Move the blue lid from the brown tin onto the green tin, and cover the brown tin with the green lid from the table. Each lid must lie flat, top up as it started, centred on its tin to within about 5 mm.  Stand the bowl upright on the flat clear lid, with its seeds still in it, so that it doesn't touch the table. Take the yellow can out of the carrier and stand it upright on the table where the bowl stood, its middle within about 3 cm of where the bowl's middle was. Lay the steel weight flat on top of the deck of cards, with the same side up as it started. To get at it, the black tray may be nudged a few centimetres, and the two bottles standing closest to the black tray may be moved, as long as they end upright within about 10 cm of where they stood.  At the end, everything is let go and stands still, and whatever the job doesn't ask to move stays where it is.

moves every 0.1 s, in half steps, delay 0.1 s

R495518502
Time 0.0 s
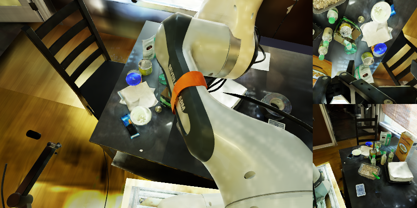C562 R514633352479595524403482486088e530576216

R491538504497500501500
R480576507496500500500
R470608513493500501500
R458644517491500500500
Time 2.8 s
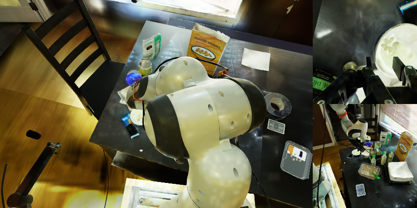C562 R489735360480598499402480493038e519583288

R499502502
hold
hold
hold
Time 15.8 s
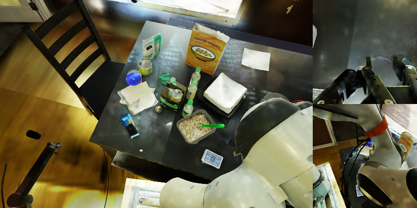C562 R612724307487599506401487511040e549576262

R301496550507514492509
R305498555507514492500
R311498561506516494507
R316500568506516494500
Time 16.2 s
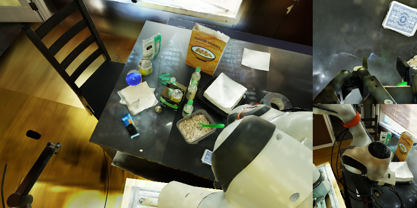C562 R584725316492599509402490516049e540572256

R321502576506518494508
R326506580506518494500
R331510588505518496506
R335514593503516495500
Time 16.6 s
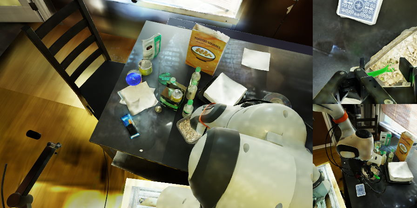C562 R557725329496599513403493522058e533572258

R343522599502516497500
R347528607500516496500
R353536617500518496500
R355542625498518495500
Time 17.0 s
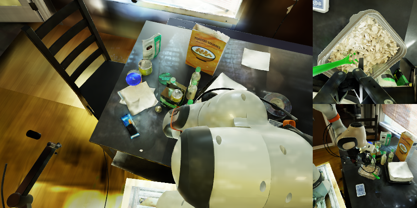C562 R533726342500599516404495527060e529574266

R359550631498518495500
R365556637498518495500
R385564630498516492500
R404568620496514491500
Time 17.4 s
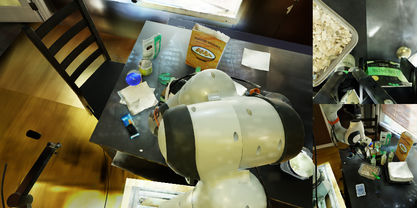C562 R511731360501598518406494534060e523579280

R432570599494510490500
R453570583494508490500
R477562556494506490500
R494554538494506490500
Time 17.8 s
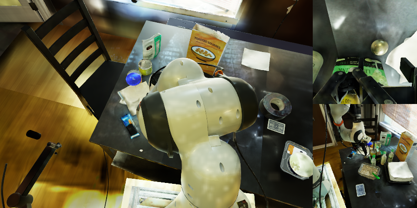C562 R499739372502598518407496538060e515587292

R503536523496504491500
R508520514496504491500
R507510511497502494500
R507504508497502494500
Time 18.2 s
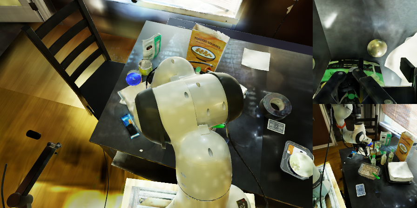C562 R499743374504599517408497539060e513590296

R506502506497502494500
R507504504497502494500
R505504503497502494500
R503504502
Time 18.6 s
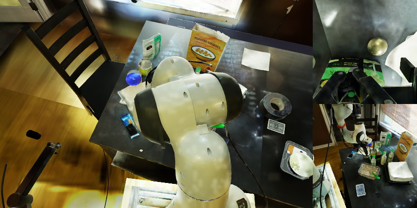C562 R500743375506599516408499539060e512591296

hold
hold
hold
hold
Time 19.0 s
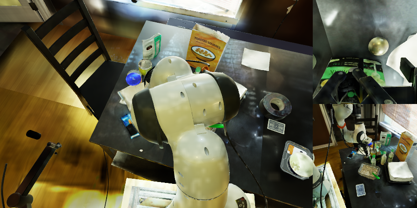C562 R500744375507599515408500540060e511591297

hold
R499514497
R497528498
R497550498
R496568502
R496570507
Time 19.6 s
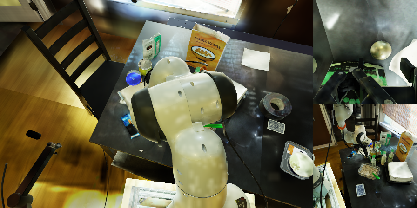C562 R500748374508599514408502540060e510594299

R494566510
R496548511
R495530513505500503500
R493514512505500503500
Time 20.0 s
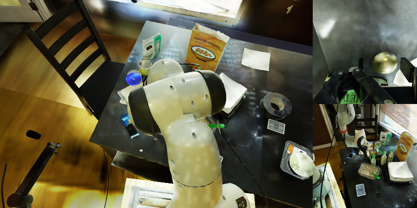C562 R500757373508599513408502540060e508599303

R494504510505500503500
R495498509505500503500
R496498507505500503500
R496498507505500503500
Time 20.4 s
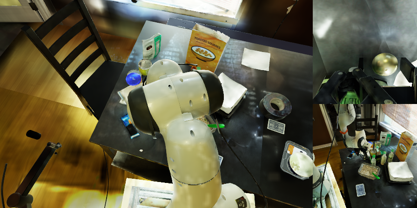C562 R500757374508599514408502539060e507600304

R496500502
hold
hold
R500500496
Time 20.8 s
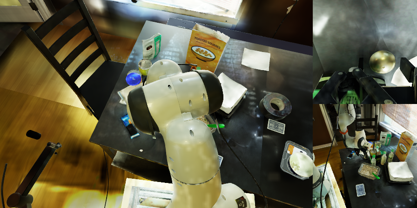C562 R499757375507599516408501539060e507601305

R500500496
R500498496
R500498496
R500498496
hold
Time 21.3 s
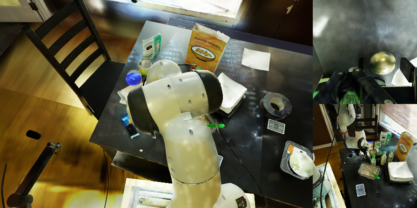C562 R499758375507599516408500539060e507601305

hold
hold
hold
hold
R500496500
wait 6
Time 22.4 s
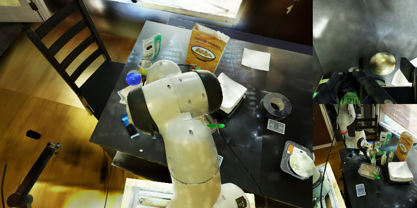C562 R499757375507599516408500540060e507601305

hold
hold
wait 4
R500500500500500500460
R500500500500500500460
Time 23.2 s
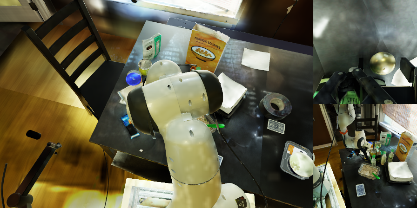C562 R499757375507599516408500540057e507601304

R500500500500500500460
R500500500500500500460
R500500500500500500461
R500500500500500500461
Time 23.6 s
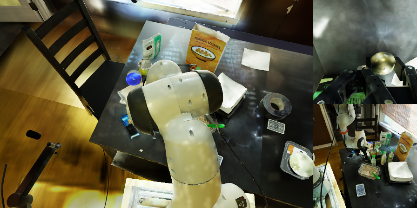C562 R499757375507599516408500540039e507600304

R500500500500500500461
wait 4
R502480501
R503462499
R508420493
R515384486
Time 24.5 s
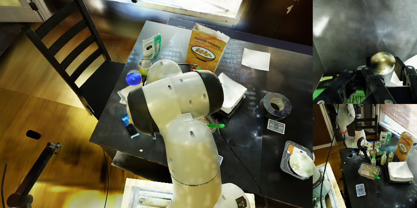C562 R499754375507598516408500539039e508597301

R539354460496500500490
R559336437
R591354404494500503490
R615378379493500505490
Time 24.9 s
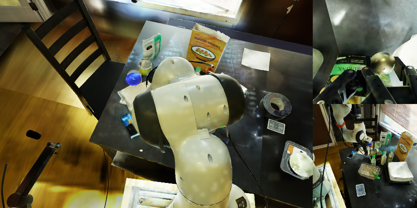C562 R505735371507599515408500539039e515586289

R633422359491500504490
R639454352491500504490
R637486352491498504490
R634504357493498505490
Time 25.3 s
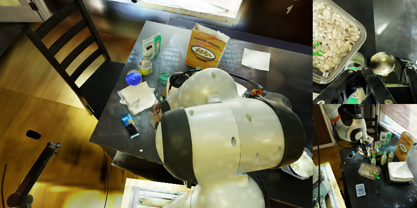C562 R525727350505599509408501539039e526575272

R631518367495498504490
R631524374498498503490
R630530381500500504490
R630534385501500503490
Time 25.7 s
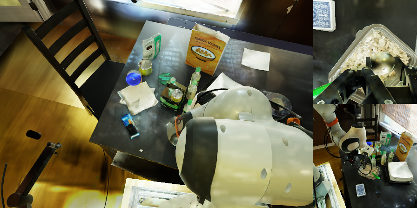C562 R545732328503600504408501539039e532573265

R619536400501498503490
R612538412
R596542432499498497490
R585548447
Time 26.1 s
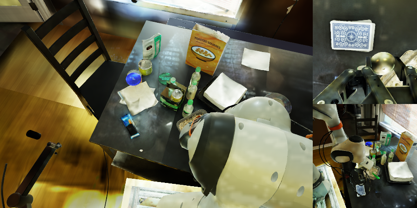C562 R560737312499600504408498539039e537574265

R562548468
R542546487
R527534506
R517524519
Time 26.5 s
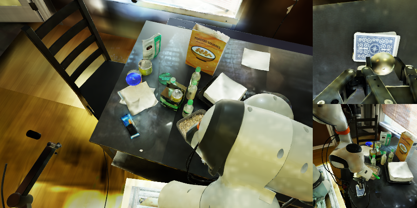C562 R566742304501600502408500538039e541576270

R515514527
R514510528
R516508528
R516508528
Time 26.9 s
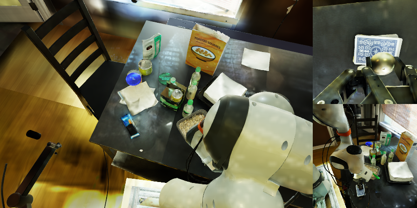C562 R566743305501600502407500538039e543577272

R513508521
R509508512
R504506505
hold
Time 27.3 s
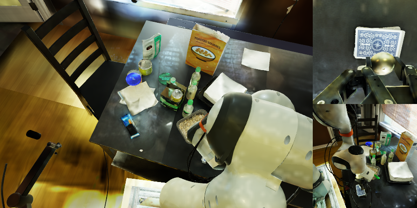C562 R568744308502600503408500538039e544578274

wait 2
R500496500
R500496500
R500496500
R500496500
R500496500
R500496500
R500496500
R500496500
R498496499
R498496499
R498496499
R498498499
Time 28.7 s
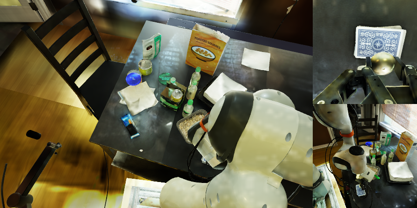C562 R569744308502600503408500538039e545578274

R498498496
R496500495
R496500495
R495512493
R496522491
R495540485
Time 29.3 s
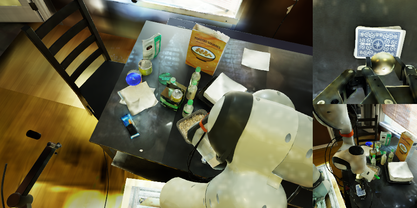C562 R568744308502600503408500538039e546579275

R495558481
R495566481
R493568484
R494556494
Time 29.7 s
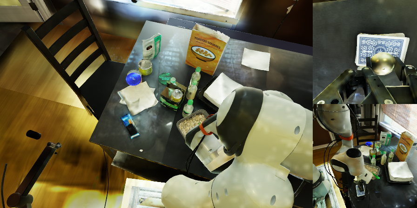C562 R568749304503600502408502538039e551582278

R495544504
R497530514
R499522518
R499518518502500504521
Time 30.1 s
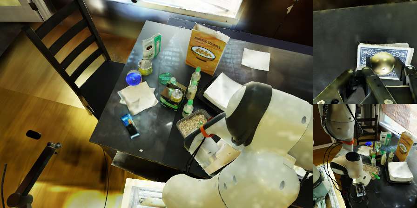C562 R567752302503600502408502538039e556585282

R500516516502500504521
R498516515502500504521
R499516511502500504514
R499514506501500503505
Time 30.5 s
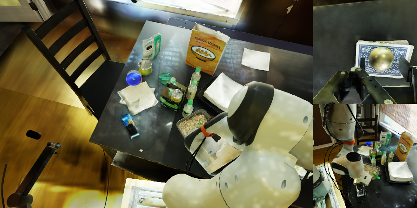C562 R567753304502600503407501538061e557586282

R498510503
R499506502
hold
hold
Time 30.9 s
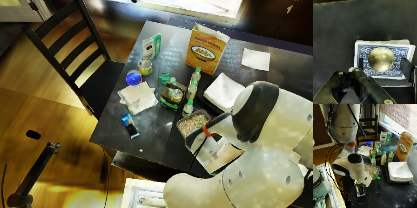C562 R567755304501600503408500538060e559587283

R498496499
R498494499
R498494499
R498474499
R496452500
R488412514
R484398516
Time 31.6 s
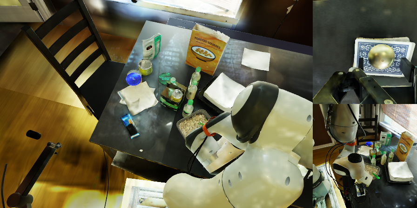C562 R567753306501600503407500537060e555585281

R475388520
R450372552
R424362577501502503500
R408364602498502503500e424450337
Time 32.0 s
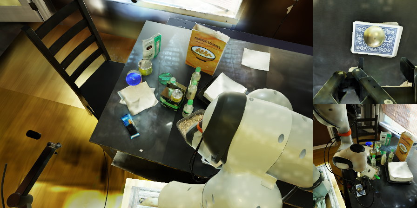C562 R564740314501600503406500535060e540576270

R407362620e434466368
R407376640497502501510
R405398646497500501510
R404426648495500502514
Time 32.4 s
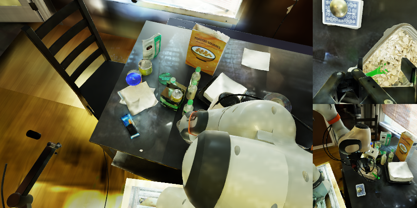C562 R551721334502600505406500533071e532572257

R405444651492500502506
R405460655491502504509
R404474662488502505500
R410492654488502505500
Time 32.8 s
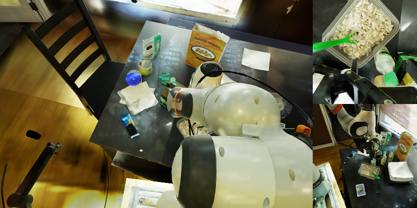C562 R537711356502600505405500531081e529573262

R415506645488502505500
R431528617489502503500
R446542596489502503500
R465548561490502501500
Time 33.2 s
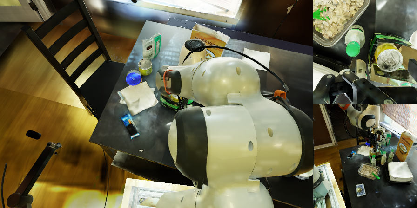C562 R526711375500600504405499530081e529577276

R482544536491502500500
R490530517491502500500
R495514509494502499500
R494504506494502499500
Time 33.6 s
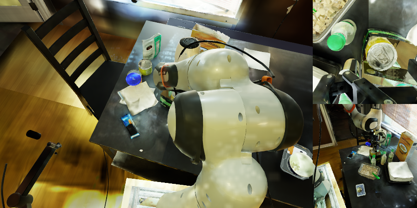C562 R524717379499600502405499530081e529580284

R496498502
R495498502
R496500500494504499500
R496500500
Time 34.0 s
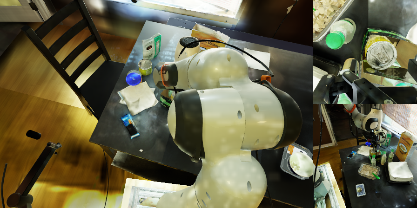C562 R524717380500600501405499531081e529581284

hold
hold
hold
hold
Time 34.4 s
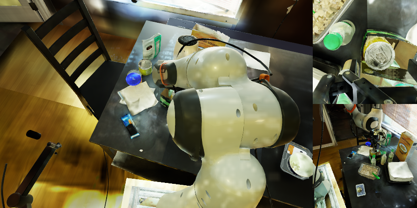C562 R523717380500600499405500532081e529581285

hold
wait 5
R499512497
R499526497
R499548497
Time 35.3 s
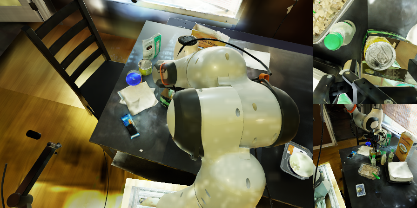C562 R523718380500600499405500532081e529582286

R500566500
R500568504
R499566506
R499546506
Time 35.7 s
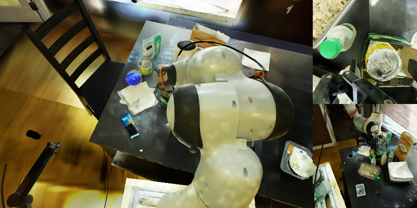C562 R523726379500600497405501531081e529584290

R498530508506500501500
R499514511506500501500
R499504511506500501500
R500502509
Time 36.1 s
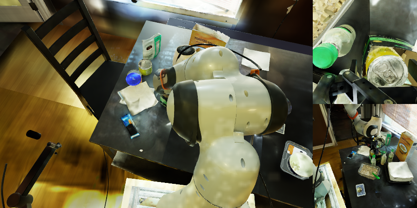C562 R523730378500600497405501531081e529586293

R500502509
R500502509
R499502506
hold
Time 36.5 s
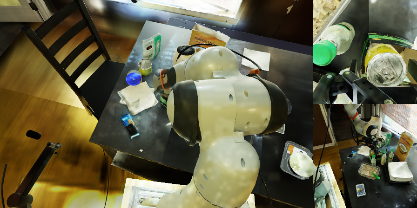C562 R523730380500600499405500531081e529586293

hold
R500502496
R500502496
R500500496
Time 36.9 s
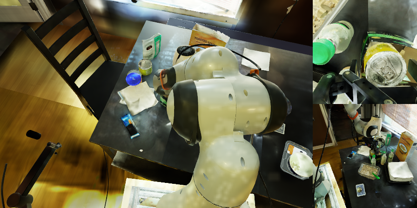C562 R523730380500600500405500531081e529586293

R500500496
hold
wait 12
R498496499500500500460
R498496499500500500460
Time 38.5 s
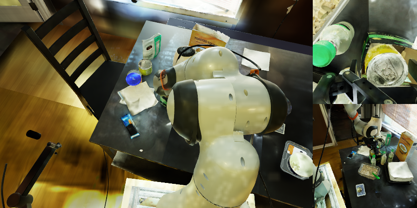C562 R523730380500600500405500532078e529586293

R498498499500500500460
R498498499500500500460
R499500497500500500460
R499500497500500500460
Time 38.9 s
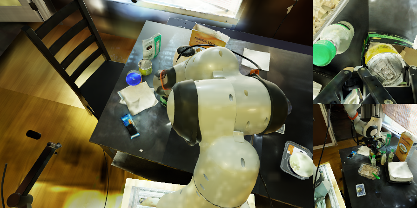C562 R523730380500600500405500532048e529586293

R499500497500500500460
R498500499500500500460
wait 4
R500480500
R500458500
R500426500
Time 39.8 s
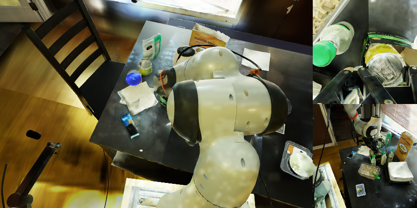C562 R523730380500600500405500531048e529585291

R501398498
R503378499
R502368497
R502366497
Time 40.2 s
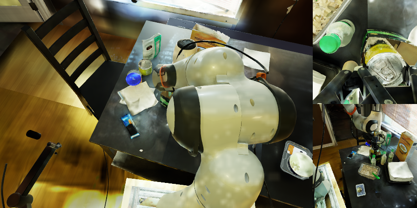C562 R523716380500600501405500531048e529581284

R499366497
R497348498
R493330501
R447382484499490502490
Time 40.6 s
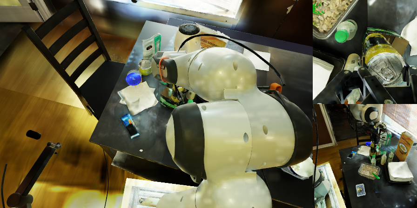C562 R523698379501600500405501532048e528576273

R401442464499480502490
R368526448496474502490
R354586438496474502490
R356616441498476503490
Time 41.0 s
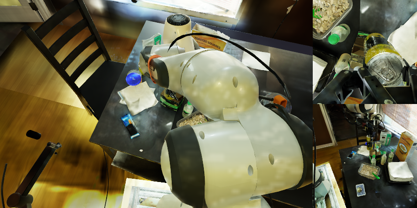C562 R507694372501600500402501520048e525574267

R364626448501478503490
R378618460501480503490
R388608471502482501490
R408588484502486501490
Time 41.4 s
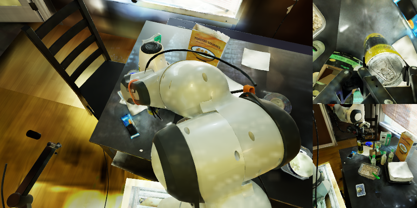C562 R488712361500600499400500508048e521576272

R422572492503488499490
R442552504503492499490
R457536510
R474518517
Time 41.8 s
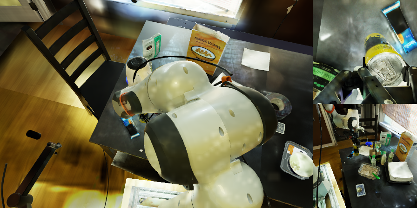C562 R478722356500600499400500502048e518578278

R484508521
R489500524
R491498525
R491498525
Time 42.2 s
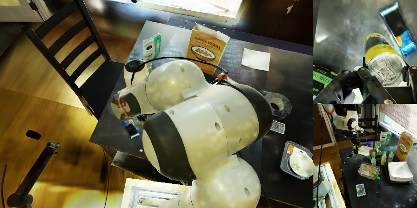C562 R477723356500600499400500501048e518579280

R491498525
R490498522
R492500518
R496504511
